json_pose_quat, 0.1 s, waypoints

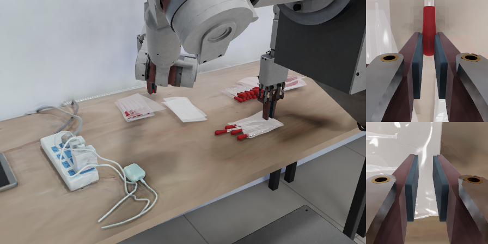R 315 -120 29, -1 1 -100, -2 -100 -1, 12. L 632 116 49, 9 0 -100, 0 -100 0, 9. Camera -372 612 569, 74 -45 -50, -53 -85 -1
{"right": {"position": [0.315, -0.120, 0.029], "rotation": [0.005, -1.000, 0.012, 0.005], "gripper": 0.012}, "left": {"position": [0.632, 0.116, 0.049], "rotation": [0.001, 0.999, 0.000, 0.044], "gripper": 0.009}}

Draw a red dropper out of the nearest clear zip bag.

{"right": {"position": [0.315, -0.121, 0.029], "rotation": [0.006, -1.000, 0.011, -0.001], "gripper": 0.011}, "left": {"position": [0.634, 0.121, 0.041], "rotation": [-0.008, 0.999, -0.009, 0.044], "gripper": 0.003}}
